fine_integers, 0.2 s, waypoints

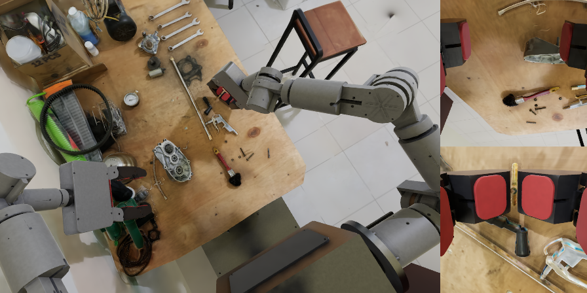R 652 -167 32, 36 13 -92, -87 -32 -38, 2. L 422 271 177, -12 -32 -94, 94 -35 0, 106. Camera 292 40 1056, 15 -9 -98, -49 -87 1
65203,-16697,3156,-23023,15968,-3167,172,42211,27069,17705,23926,16652,-4135,10600

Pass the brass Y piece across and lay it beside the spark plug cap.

65138,-16608,3024,-23019,15952,-3221,0,41994,26781,17658,23970,16606,-4169,10597
